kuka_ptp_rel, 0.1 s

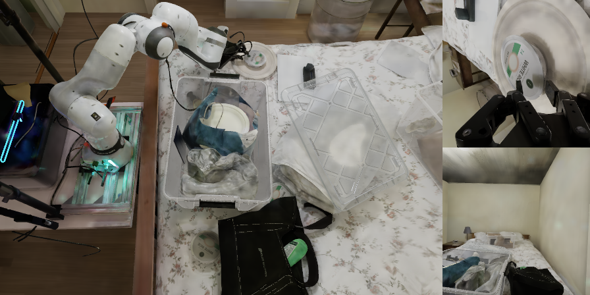R joints 50 60 -8 -78 -98 161 41, 598 566 63, 74 22 -64, -64 -6 -77, 39. Camera 442 -548 1196, 1 45 -89, 100 -4 0

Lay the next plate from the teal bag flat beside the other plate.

PTP_REL {A1 -0.24, A2 -1.72, A3 0.91, A4 -1.18, A5 4.23, A6 -1.60, A7 -1.64}
GRIP(45.0)
